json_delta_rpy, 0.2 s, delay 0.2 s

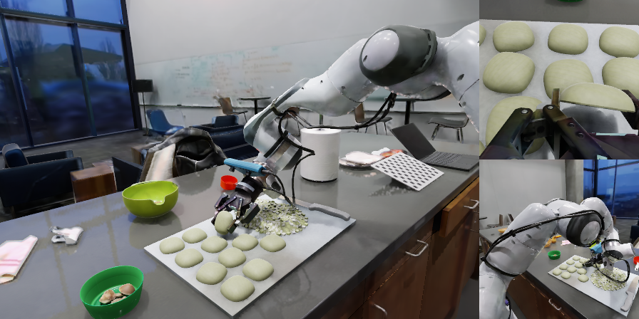R 638 68 43, -6 84 -54, 100 7 1, 65. Camera 51 507 429, 73 -64 -26, -67 -74 -4

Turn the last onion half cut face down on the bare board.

{"arm": {"position": {"x": 0.0, "y": -0.4, "z": -1.6}, "rotation": {"roll": 0.2, "pitch": 0.1, "yaw": 0.0}, "grip": 0.57}}
